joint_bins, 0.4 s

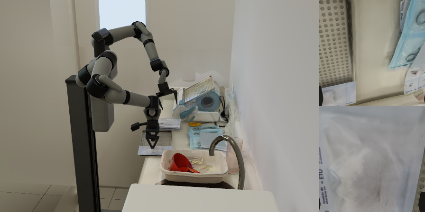R joints -39 76 -57 -126 -57 -48 -57, 290 -209 57, 0 0 -100, -8 100 0, 81. L joints -103 38 -107 -115 -116 -33 4, 359 34 175, 33 -25 -91, 94 13 30, 82. Camera 463 -1760 829, -8 94 -34, 100 9 0

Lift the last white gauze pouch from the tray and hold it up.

128 128 128 128 128 128 128 226 119 121 121 133 118 140 138 236
